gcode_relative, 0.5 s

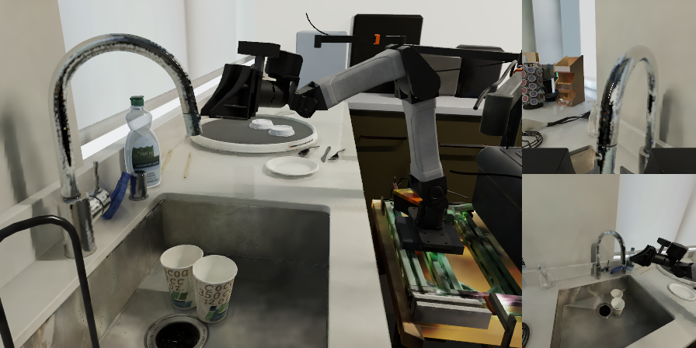R 491 260 237, 54 82 17, 83 -55 0, 21. Camera 280 972 403, 15 -92 -36, -99 -16 1

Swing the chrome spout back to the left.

G91 G1 X0.3 Y-0.2 Z0.1 A0.2 B0.0 C0.0 S21.3
